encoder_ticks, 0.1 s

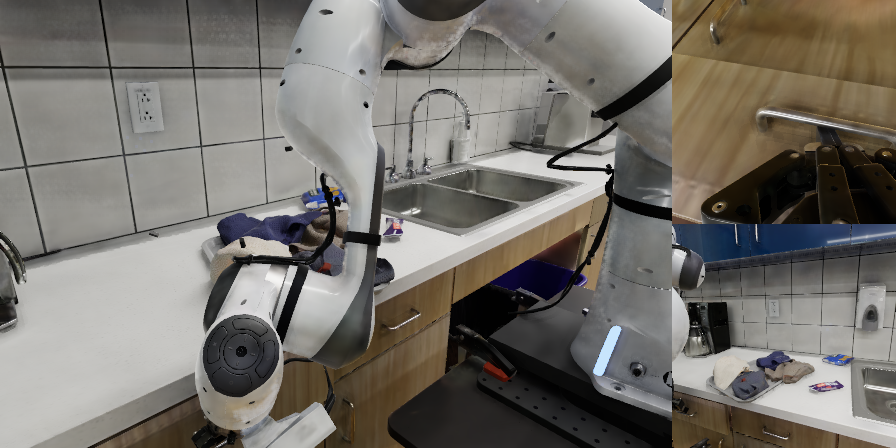R joints 32 54 25 -113 -94 125 123, 387 402 -111, 58 -24 -78, 2 96 -28, 0. Camera -122 649 397, 71 -63 -32, -67 -75 0
2409,2663,2338,766,981,3465,3452,0

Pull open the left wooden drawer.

2368,2643,2382,704,1035,3531,3433,0
